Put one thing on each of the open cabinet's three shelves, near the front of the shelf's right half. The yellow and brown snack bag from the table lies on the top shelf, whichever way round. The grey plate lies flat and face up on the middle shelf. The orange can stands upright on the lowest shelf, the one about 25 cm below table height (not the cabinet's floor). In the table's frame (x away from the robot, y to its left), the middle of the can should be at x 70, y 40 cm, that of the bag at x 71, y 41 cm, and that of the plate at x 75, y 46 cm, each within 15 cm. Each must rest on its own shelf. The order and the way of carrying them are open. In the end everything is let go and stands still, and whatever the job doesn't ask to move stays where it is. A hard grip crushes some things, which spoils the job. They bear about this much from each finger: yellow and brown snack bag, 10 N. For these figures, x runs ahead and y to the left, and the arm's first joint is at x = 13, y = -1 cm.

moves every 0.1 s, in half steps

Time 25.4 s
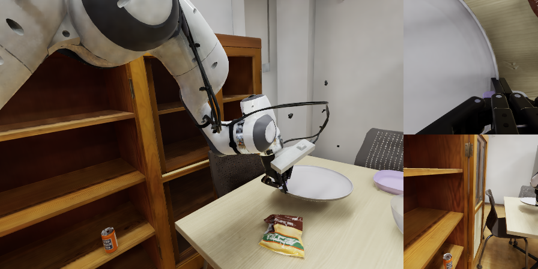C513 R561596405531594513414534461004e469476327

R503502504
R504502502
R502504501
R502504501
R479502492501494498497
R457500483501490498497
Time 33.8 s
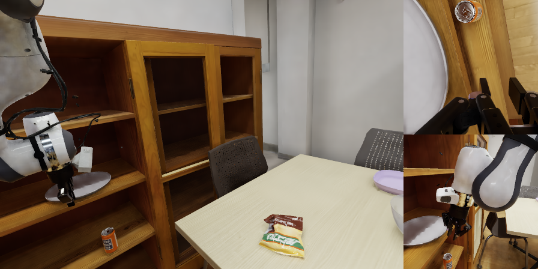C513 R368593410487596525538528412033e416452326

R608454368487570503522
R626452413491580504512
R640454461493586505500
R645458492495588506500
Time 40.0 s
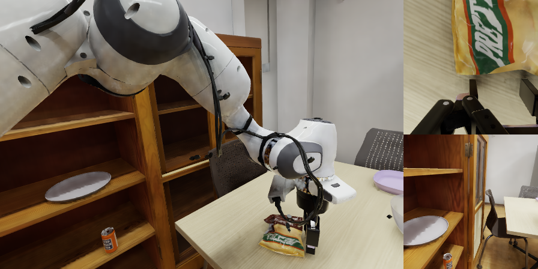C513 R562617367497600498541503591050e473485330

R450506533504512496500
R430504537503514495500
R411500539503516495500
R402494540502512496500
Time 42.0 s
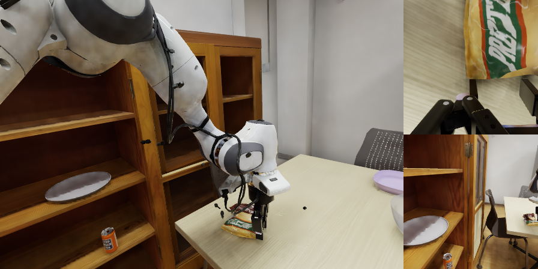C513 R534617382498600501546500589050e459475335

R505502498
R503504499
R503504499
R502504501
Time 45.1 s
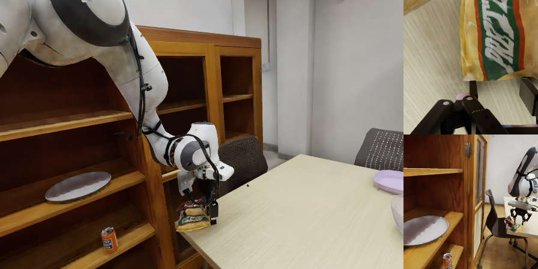C513 R495618405499600500480500598050e446471339

R497492487
R498492490
R499492493
R500494496
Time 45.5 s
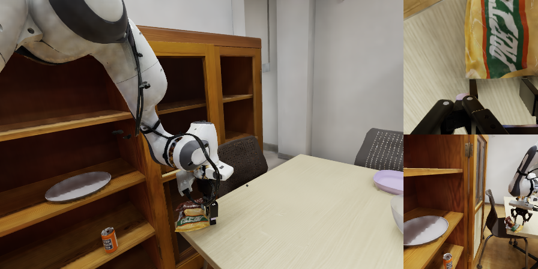C513 R495617404499600500477500597050e446470339

R502498496
hold
hold
hold
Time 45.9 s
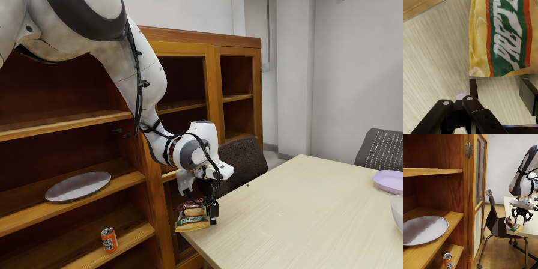C513 R495617403499600500477500597050e445469338

R498502504
R498502504
R500502504
R501502503
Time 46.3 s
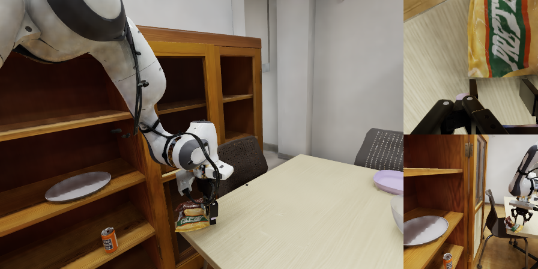C513 R495617403499600500477500597050e445469338

R501504503
R501504503
R491504500
R480504499500498500500
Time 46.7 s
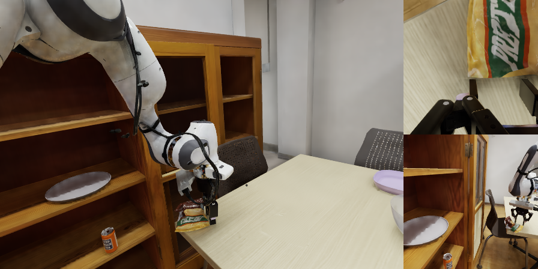C513 R495617404499600500478500597050e445469339

R470504496500496500500
R465502494
R462500492500496500500
R460496491499496502500
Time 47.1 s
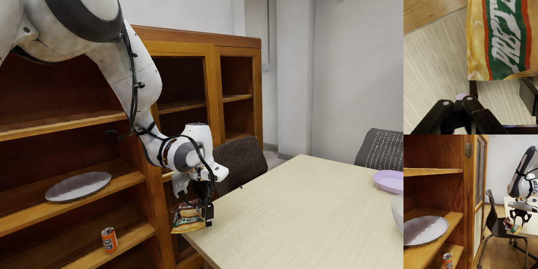C513 R491618403500600500475500597050e443469339

R460492491
R459490488499496502500
R469492491
R479492494
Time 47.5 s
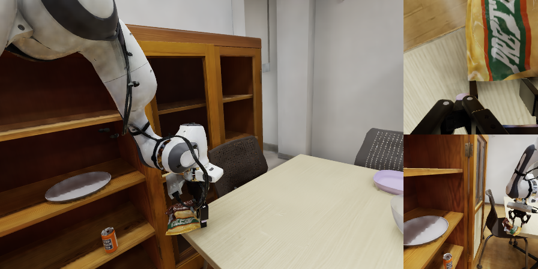C513 R486618403499600499473501596050e441468339

R487492496
R491492496
R493492496
R493492496
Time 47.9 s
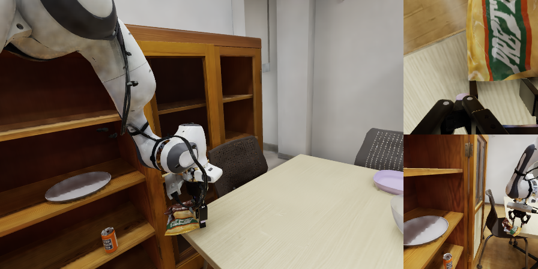C513 R486618402499600499473501596050e441467339

R495492497
R494492499
R496496500
hold
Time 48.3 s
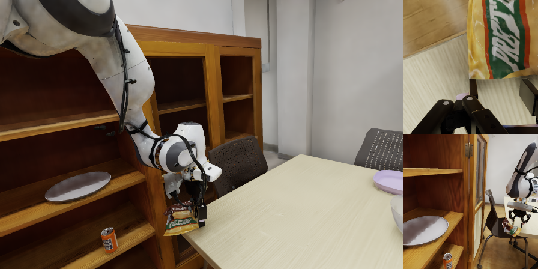C513 R485617402499600499473500596050e441466338

hold
hold
R504502500
R504502500
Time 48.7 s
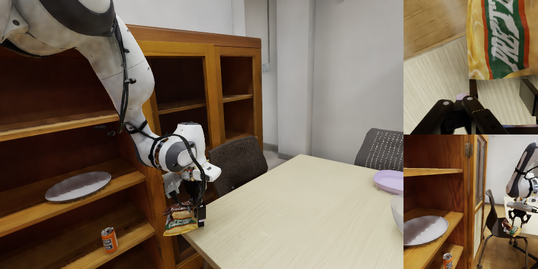C513 R484617402499600499473500596050e441466338

R504502500
hold
hold
hold
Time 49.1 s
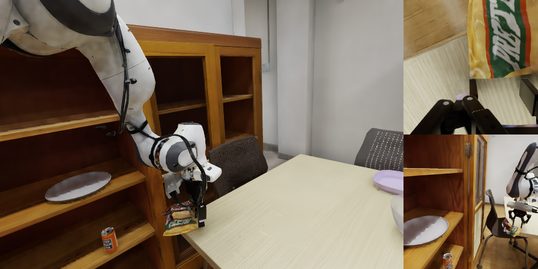C513 R485617402499600499474500596050e441466338

hold
R515484505
R527468509
R527428509501492498500
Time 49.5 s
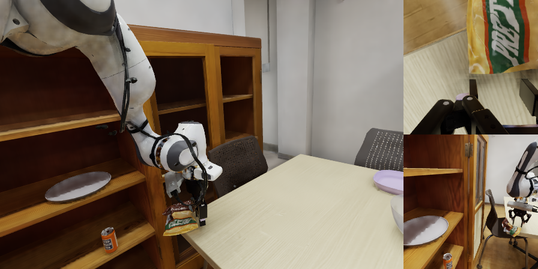C513 R486616402499600500473500596050e441466337

R520392505498486499500
R488386496490474488525
R459392488484464479525
R429424480480460468522
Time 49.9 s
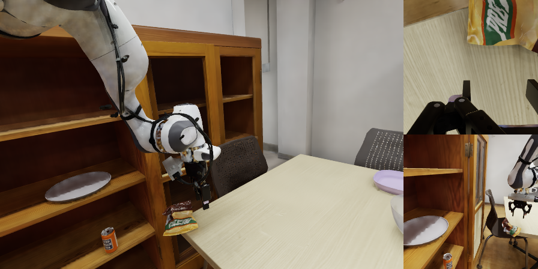C513 R488601405508600499461504592068e437459332

R407454476477462462512
R404474472476462459500
R415482473478464455500
R425482476478464454500
